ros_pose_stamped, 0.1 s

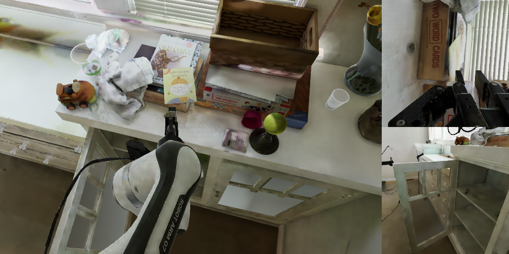R 699 -116 492, 96 5 -26, 26 1 97, 22. Camera 332 -178 1112, 46 1 -89, 3 -100 0
pose: {position: {x: 0.6986, y: -0.1162, z: 0.4923}, orientation: {x: 0.548, y: 0.574, z: 0.442, w: 0.418}}
gripper: {position: 0.0222}

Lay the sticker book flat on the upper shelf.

pose: {position: {x: 0.6997, y: -0.1151, z: 0.4890}, orientation: {x: 0.547, y: 0.575, z: 0.443, w: 0.418}}
gripper: {position: 0.0221}
